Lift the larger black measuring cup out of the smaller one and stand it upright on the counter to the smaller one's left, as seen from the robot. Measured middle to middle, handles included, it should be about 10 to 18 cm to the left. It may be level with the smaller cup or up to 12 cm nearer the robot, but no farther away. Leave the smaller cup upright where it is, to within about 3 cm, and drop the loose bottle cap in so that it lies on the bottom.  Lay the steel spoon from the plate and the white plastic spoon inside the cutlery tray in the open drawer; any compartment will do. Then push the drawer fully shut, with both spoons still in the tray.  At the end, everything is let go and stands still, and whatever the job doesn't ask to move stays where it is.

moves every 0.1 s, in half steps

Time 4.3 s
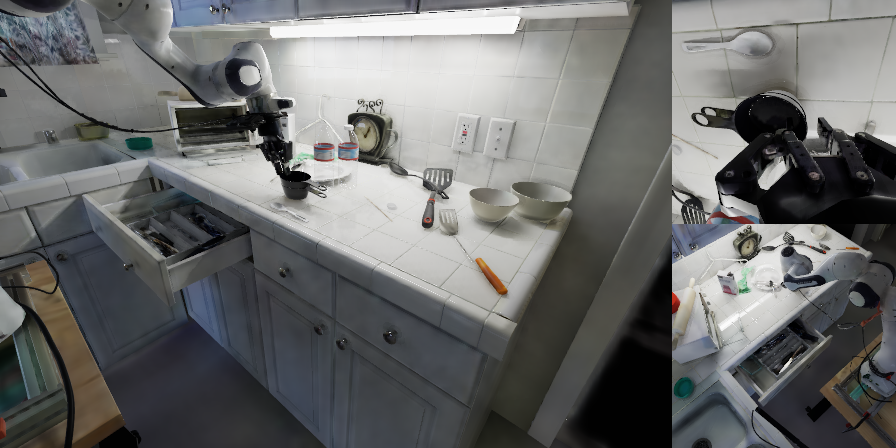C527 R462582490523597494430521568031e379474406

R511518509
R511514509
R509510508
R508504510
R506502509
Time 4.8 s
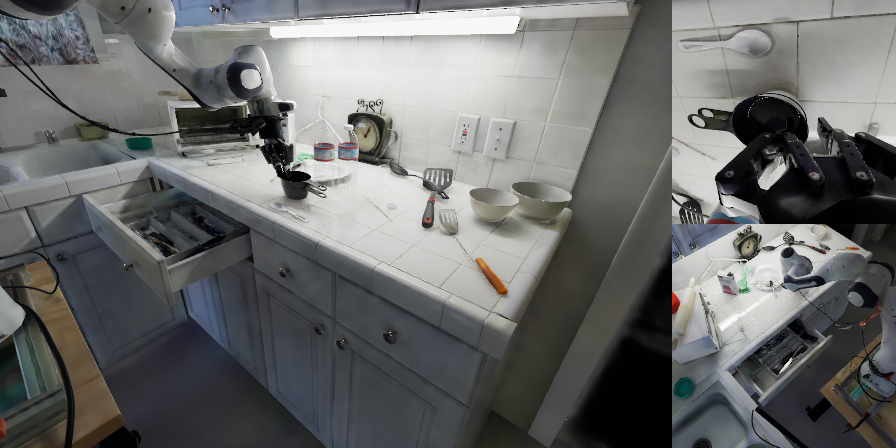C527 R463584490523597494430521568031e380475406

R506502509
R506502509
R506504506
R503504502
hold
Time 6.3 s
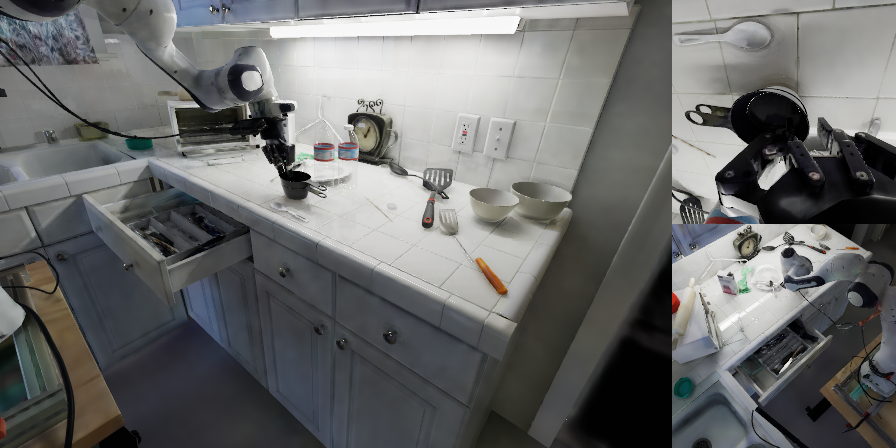C527 R464585491524597496430520568030e380476407

R496500499502502501468
R496500499502502501472
R497500498501500503481
R497500498499500502490
R496498499
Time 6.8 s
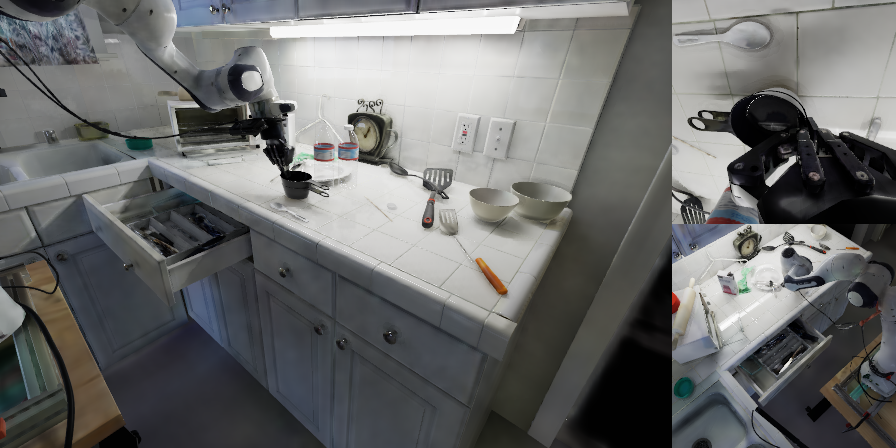C527 R464585491524597496430520569004e380475407

R496498499
R496498499
R496498499
R496498499
R496498499
R497498498
R497488498
R499476497
R501452498
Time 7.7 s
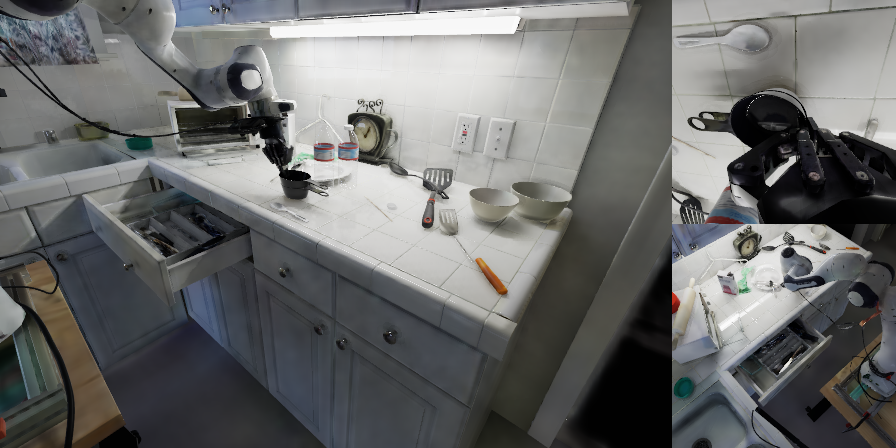C527 R463584491524597496430520569004e380475406

R503430499
R504424501
R503426502
R505450503
R505474503
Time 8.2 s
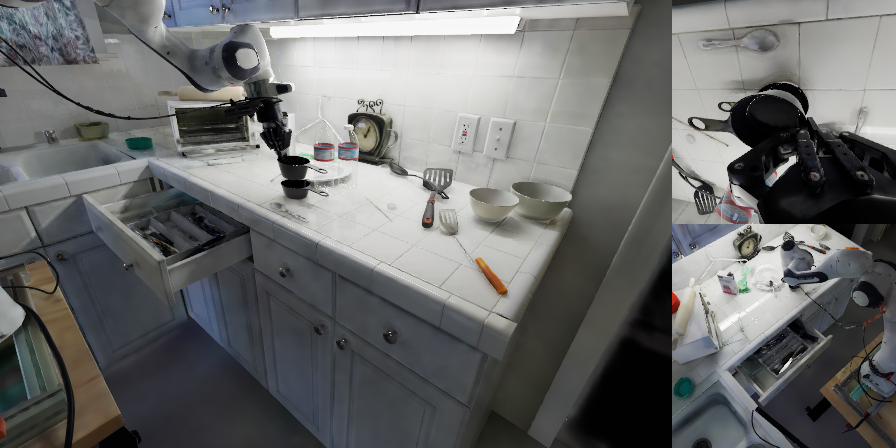C527 R463572490525597495431521569004e377471403

R504492505
R506498506
R506500506
R506500506
R506498506
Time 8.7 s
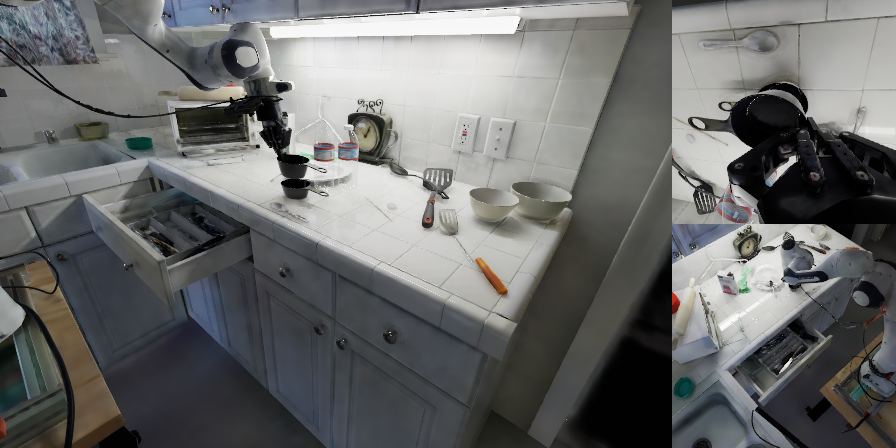C527 R463572490524597496430520569004e377471403

R508498505
R507500504
R507502504
R505504503
R503504502
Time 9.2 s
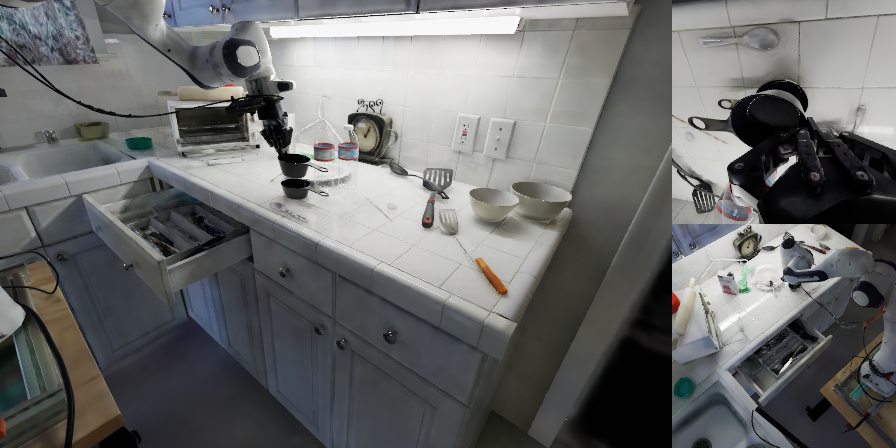C527 R463571491524597496430520569004e377471403

hold
hold
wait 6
R480500506
R461500513501498498496
R416500526499494497496
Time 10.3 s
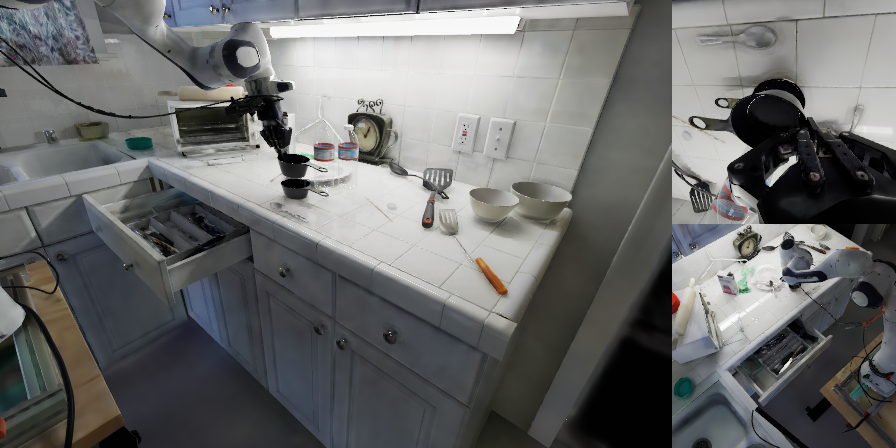C527 R462572493524597496429520568004e376471404

R376500533498494496496
R343500536497492493496
R327496535495492492496
R346512524497492491496
R369530515498494492496
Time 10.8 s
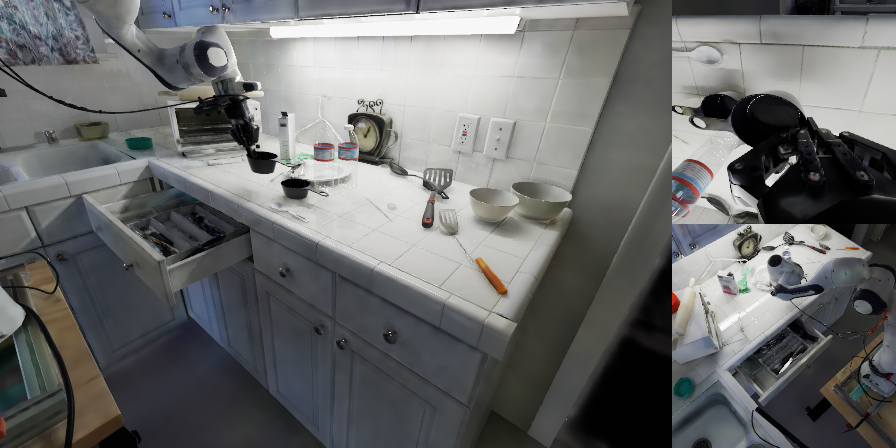C527 R434574504525597495425522563004e368468407

R410556499500498493496
R441576495
R469568492
R484558495
R493542496
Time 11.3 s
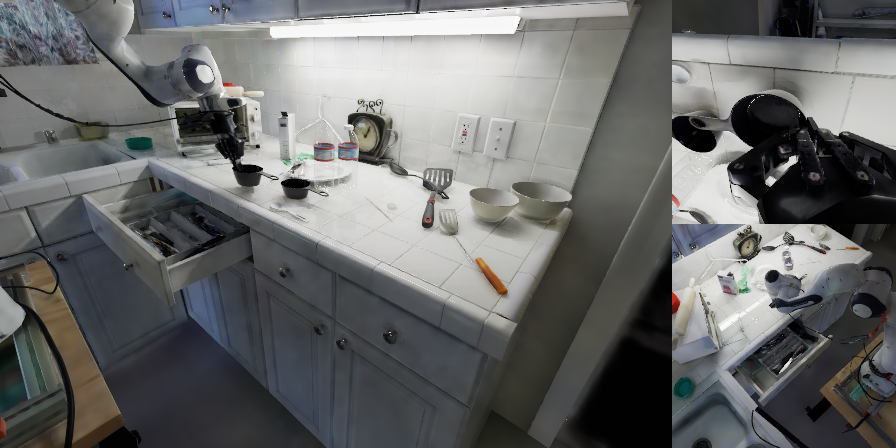C527 R425585504525597494425524562004e365469409

R497532498505500496496
R497520498505500496496
R498512499503500495496
R499508497503500495496
R499506497503500495496
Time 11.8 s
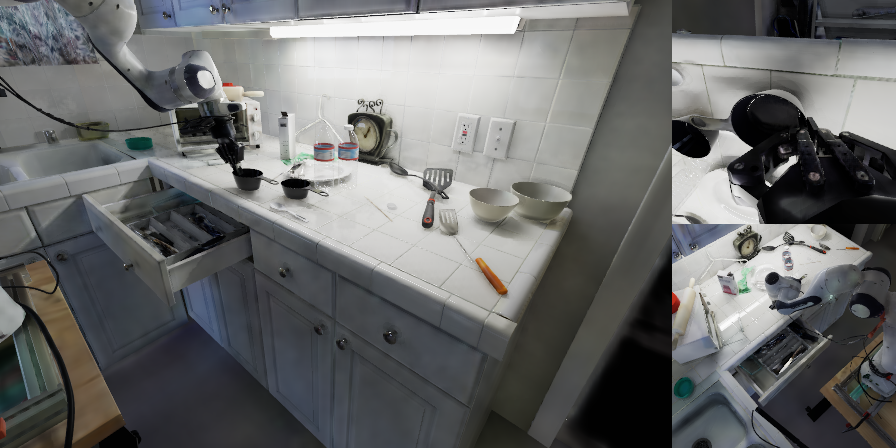C527 R424587504525597494425524562004e366470410

R499504497503500495526
R499504497503500495526
R497504498505500496524
R495504497504500498516
R496500495503500499507
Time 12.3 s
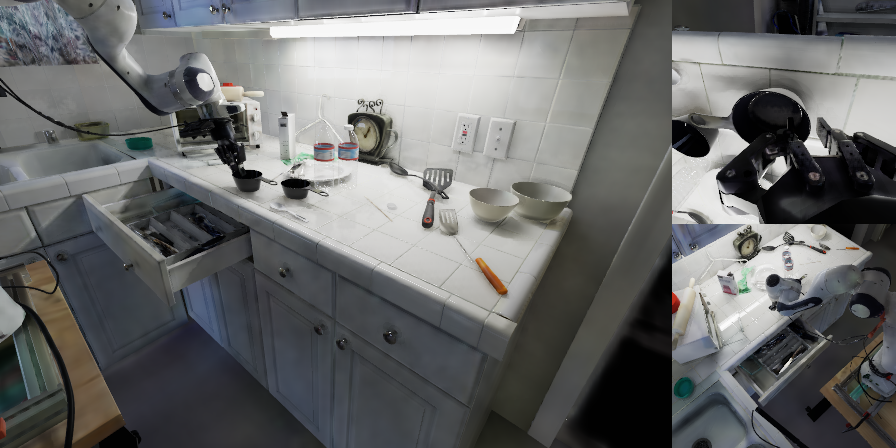C527 R425589504528596496426524562029e366470410

R496496495
R498492496
R498492496
R499494497
hold
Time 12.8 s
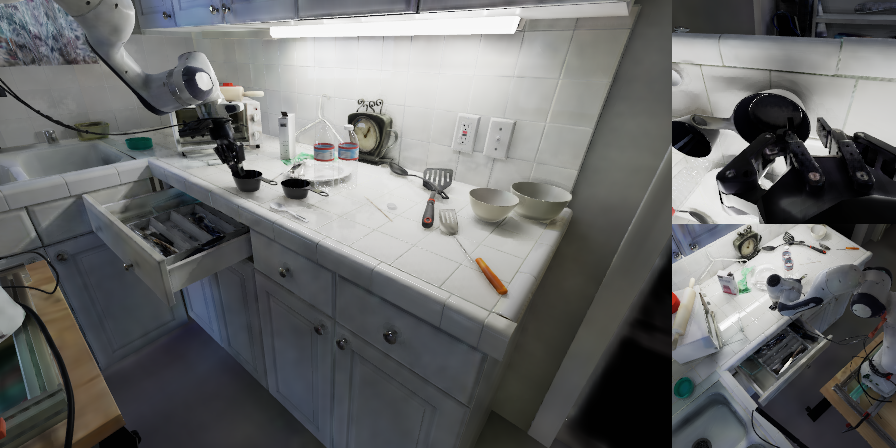C527 R424588504528596496426524562029e365469409

hold
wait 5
R496484502
R491468503
R488436500
R486410496
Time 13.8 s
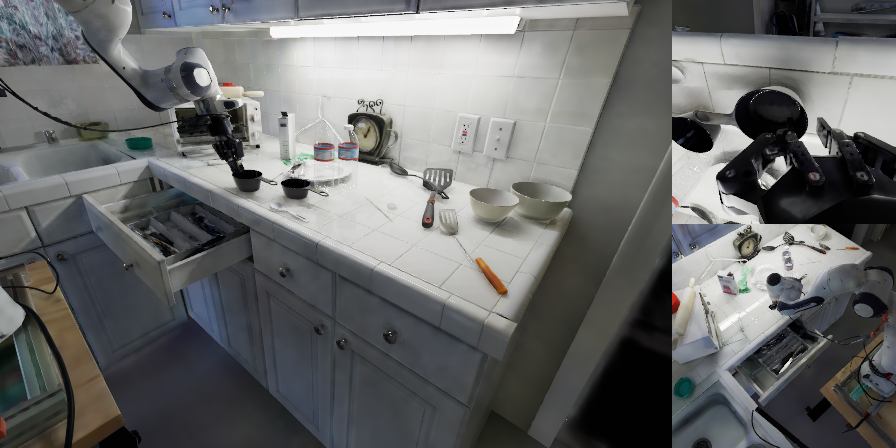C527 R423584504528596497426523563029e365468407

R513414473500504500500
R540428457502506501500
R581460431503508502505
R610486412505508503505
R627500404508510503506
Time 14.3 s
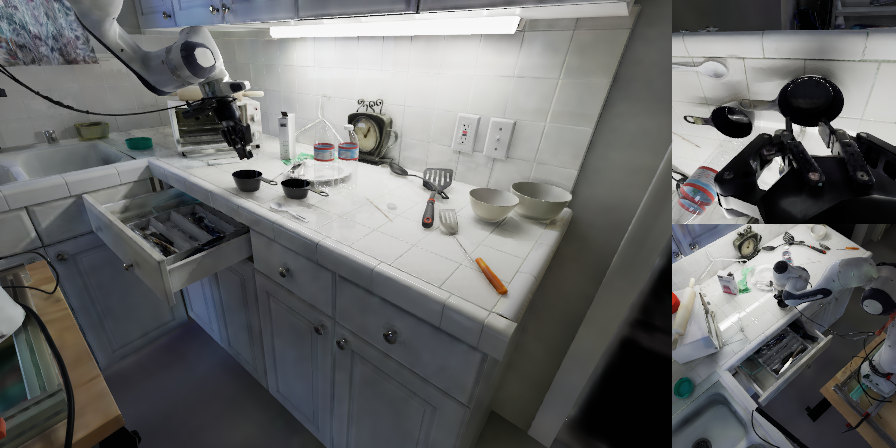C527 R433572497530595498429524566034e365463401

R632504407512510500500
R630504411513510502500
R628500414513508502500
R627498416513508502506
R630496418514508500505
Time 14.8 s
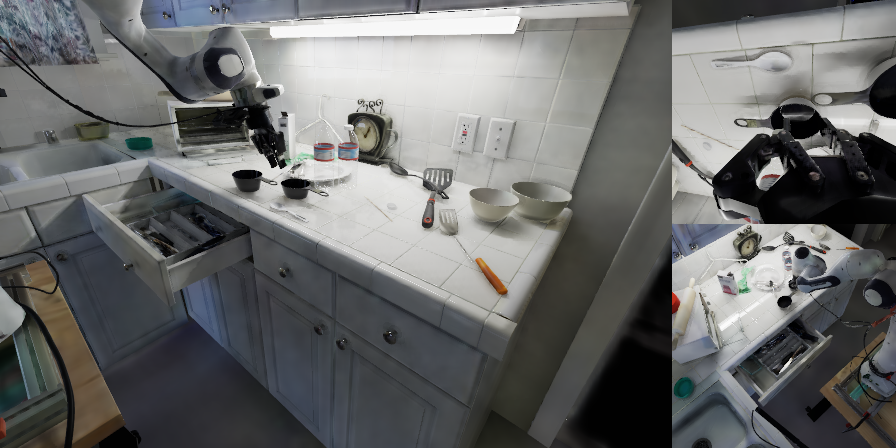C527 R464573477532595503435520573040e372462394

R631498420514508500506
R634502423514508500500
R641508430513508499506
R651510441514510497500
R665512460514510497500
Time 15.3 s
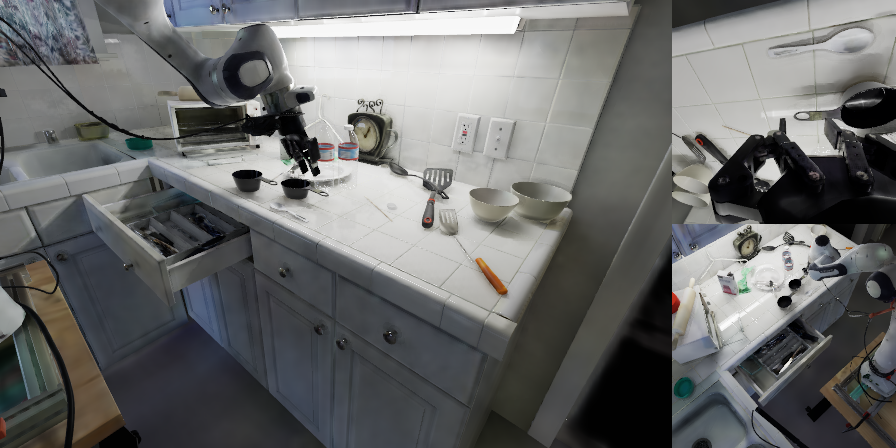C527 R488572459533594508440514579048e381465389

R674514475517510497500
R683518498518510495500
R687522514522512493500
R690526538523512491500
R691528555523512491500
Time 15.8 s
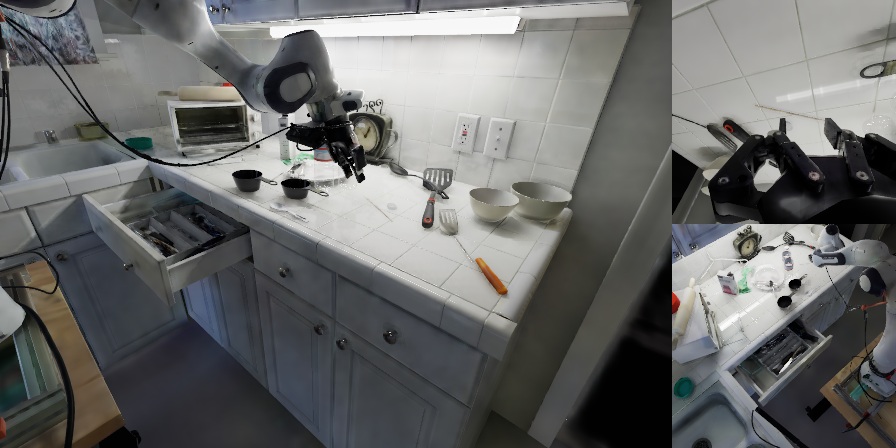C527 R518573453539591514449508586048e395478390

R685534564523512491500
R674540566523510491500
R635562557516508498500
R603574548511504502500
R567560544506500502500
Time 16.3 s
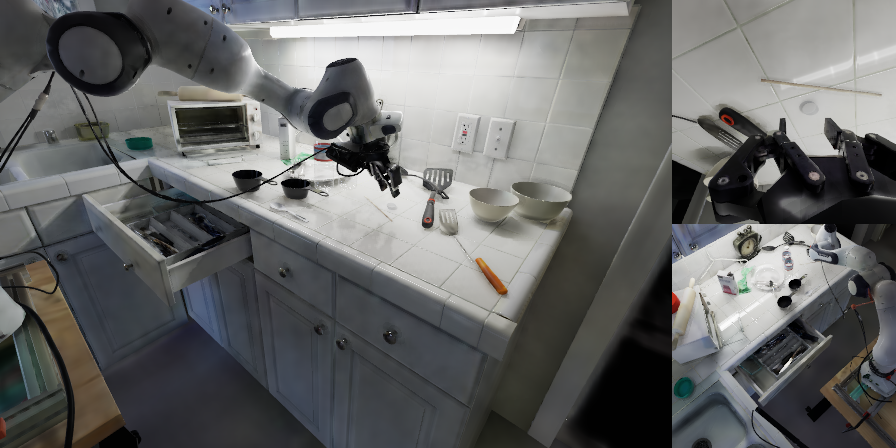C527 R540585457540590518456502590048e409503394

R543540540507498500500
R522520536506498499500
R510512533
R503506528
R500504526
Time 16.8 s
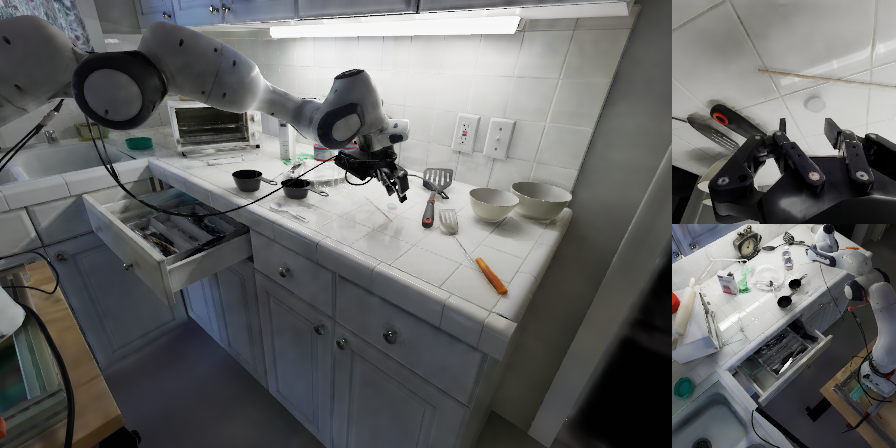C527 R545588459542589519456502590048e412514395

R496504524
R496506524
R500502522
R504494519
R507488512
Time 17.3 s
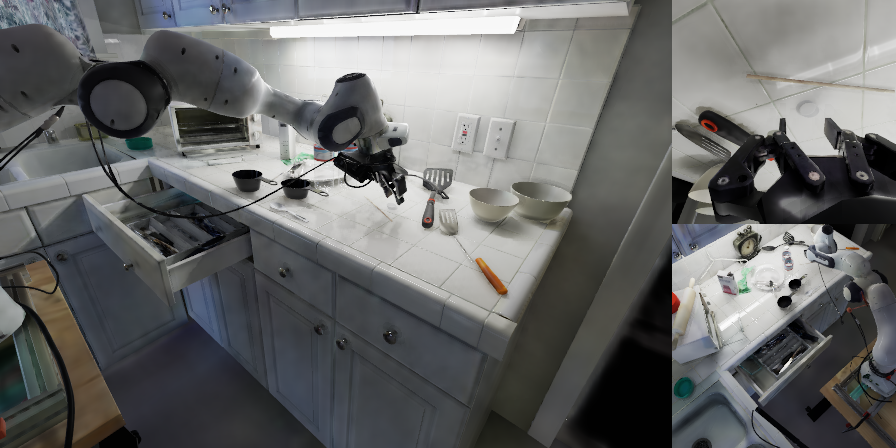C527 R544590461540590520456500590048e412517395

R507486504
R506488499
R503494495
R502498494
R499502494
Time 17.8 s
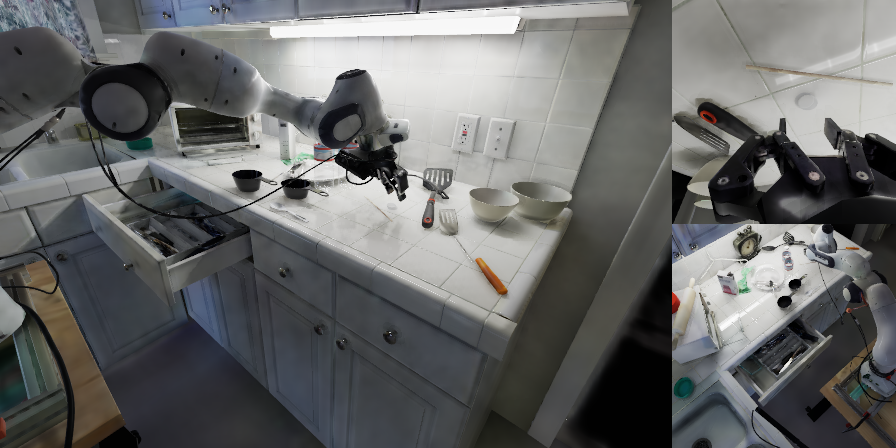C527 R545588462541589521455500589048e412518396

R498502496
R497502498
hold
R496502499
hold
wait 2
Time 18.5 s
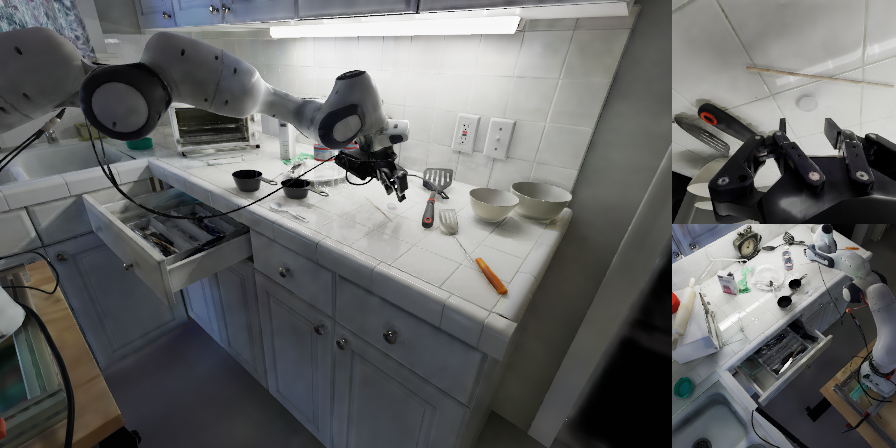C527 R544589462541589520455500589048e412518396

hold
hold
R500496500
R500494500
R500494500
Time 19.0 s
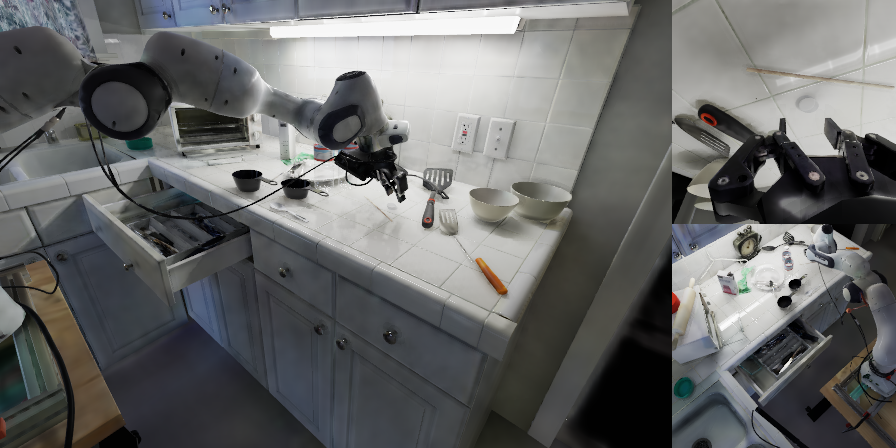C527 R544589462541589520455500589048e412518396

hold
hold
hold
hold
hold
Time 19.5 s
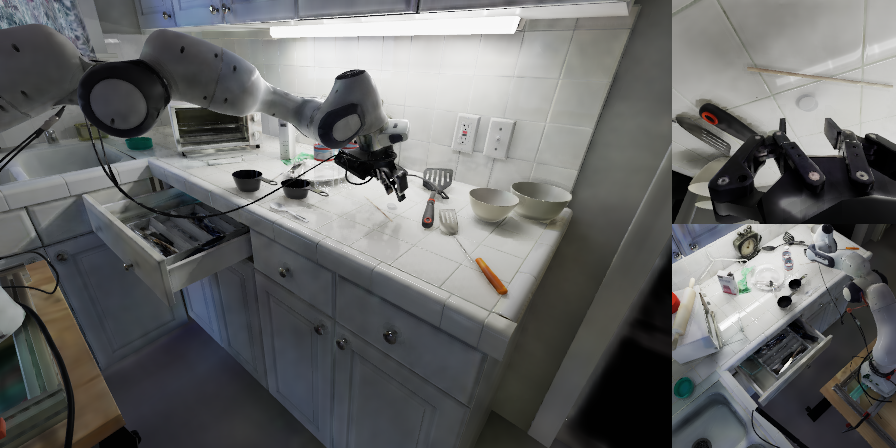C527 R544589462541589520455500589048e412517396

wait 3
R499512504
R498520506
R498522506499500502500
R499526504
R501526506
R502528504
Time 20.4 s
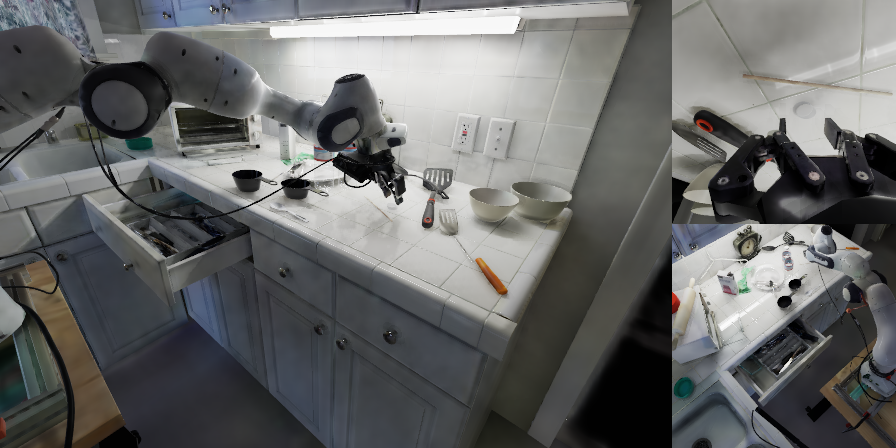C527 R543591462540590520454500589048e412518396

R504524505
R504524505
R505524503500500500500
R505520503
R508514503
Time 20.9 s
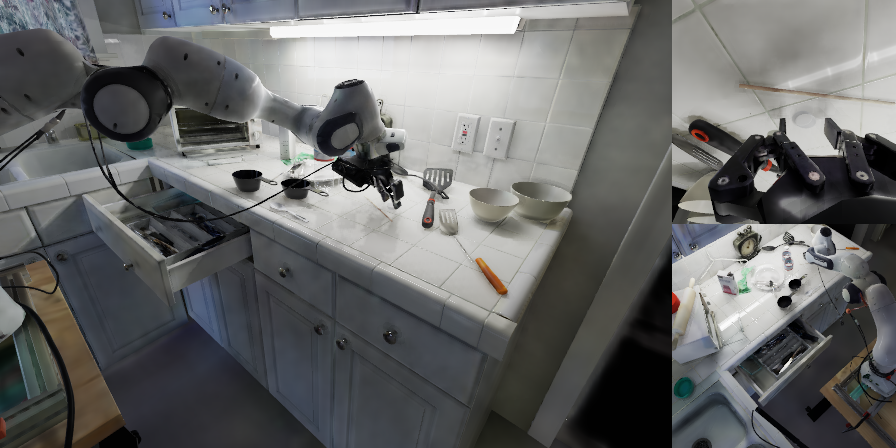C527 R542594462539590519454500589048e412519396

R508510503
R509506504
R509506504
R509506504
R509504504
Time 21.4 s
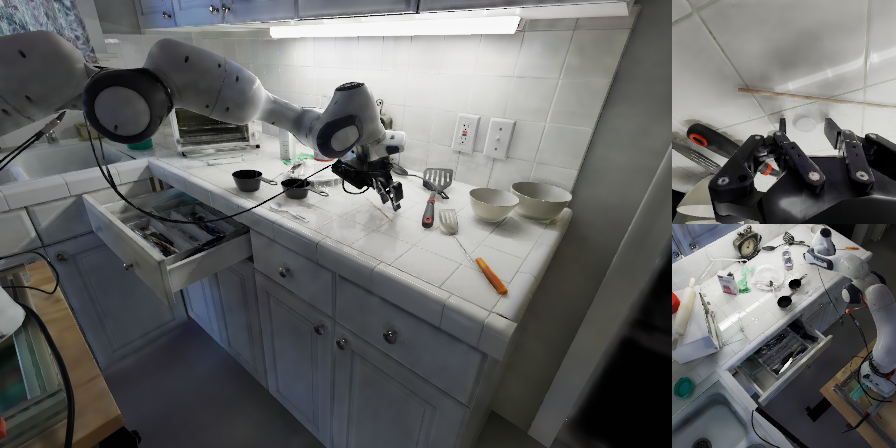C527 R542596462538590519454500589048e412520396

R511498505
R509492504
R506492502
R504492501
R503492499
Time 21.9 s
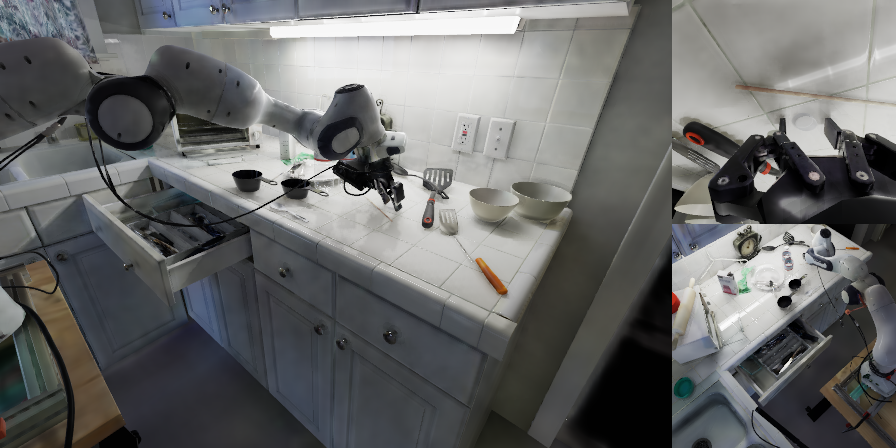C527 R543596463539590520454500589048e412522396

R501494498
R499498497
hold
hold
hold
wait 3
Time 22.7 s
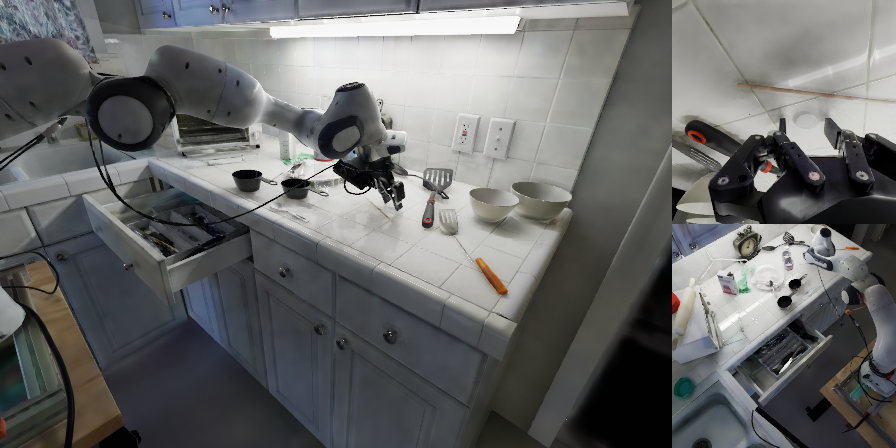C527 R543596463539590520454500589048e412523396

R500500500500500500460
R500500500500500500460
R500500500500500500460
R500500500500500500464
R500500500500500500473
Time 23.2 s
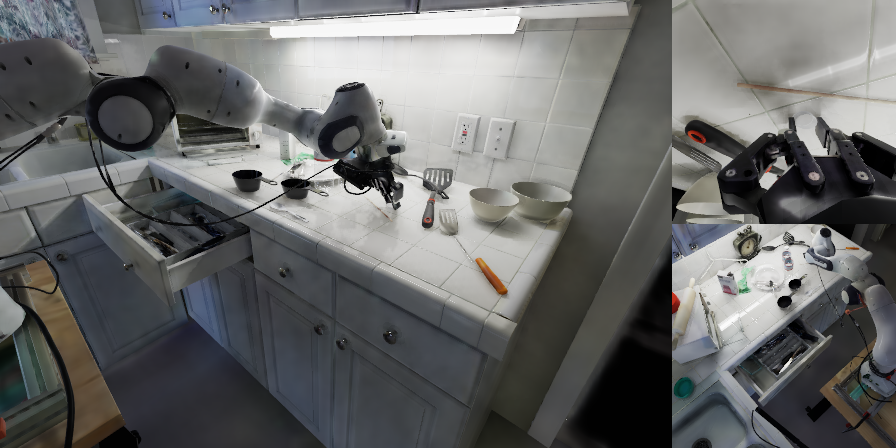C527 R543596463539590520454500589027e412522396

R500500500500500500473
R500500500500500500473
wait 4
R498488499
R498478499
R498454499
R498432499
R497424498
R493428496
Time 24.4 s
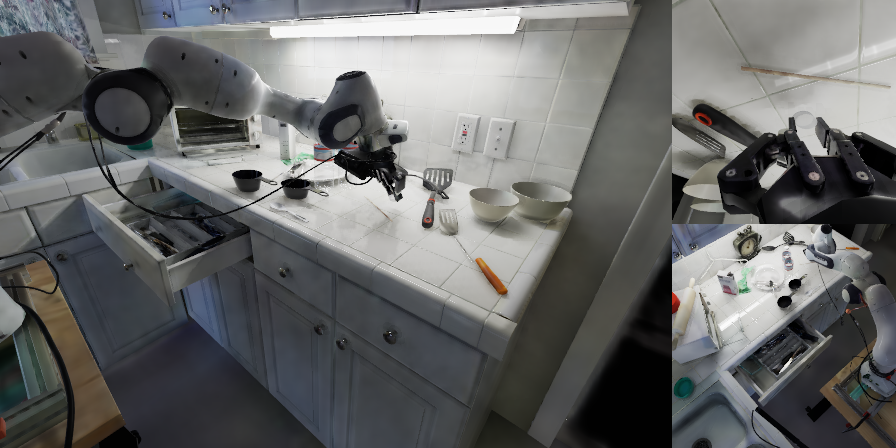C527 R544588463540589520454500589027e412520396

R492450495
R492474495
R492490495
R492498495
R492498495
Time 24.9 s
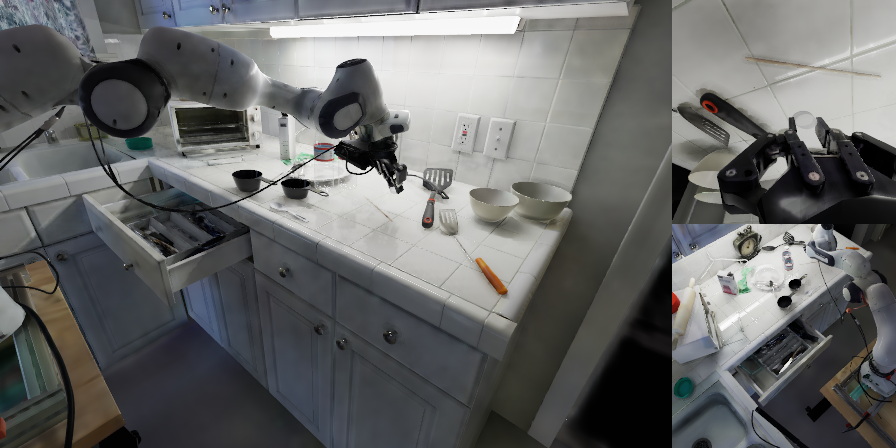C527 R544583463540589520454500589026e412517396

R492498495
R491498496
R492496497
R494494498
R497496501
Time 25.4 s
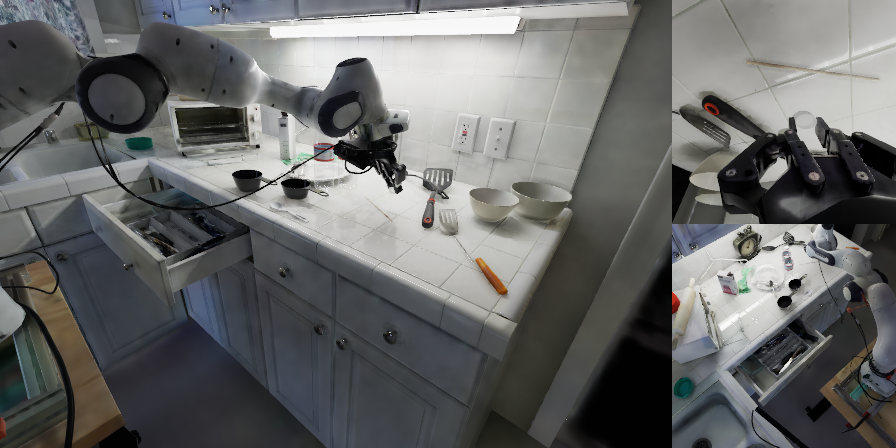C527 R543583463539590520455500589026e412516396

hold
hold
hold
hold
R502500504
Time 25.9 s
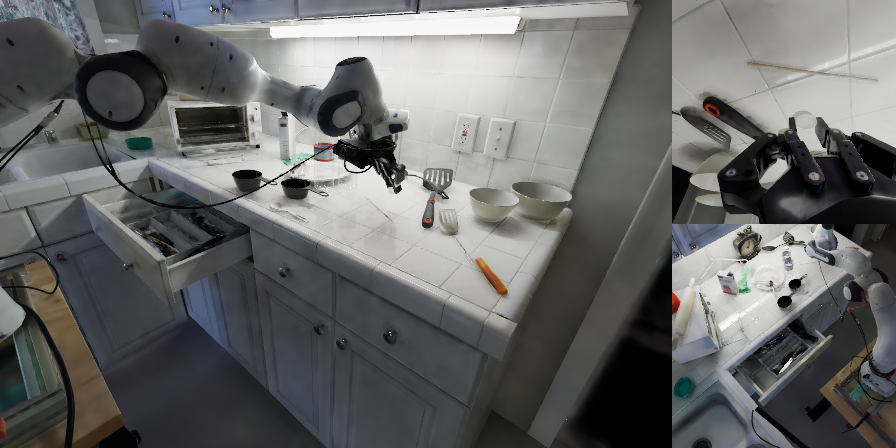C527 R543583463539590520455500589026e412514396

R503500502
R503500502
R504500501
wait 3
R485498497
R467494495500498500490
R427488488499496502490
R423484486498496503490
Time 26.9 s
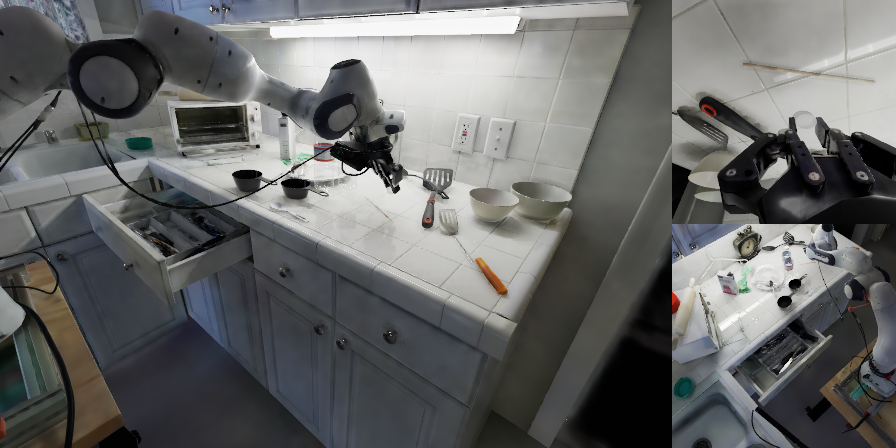C527 R541583463541589521454500589026e410508396

R388474477496492507490
R353470476496490507490
R321468474496488507490
R298470488495486508490
R278484496493484510490
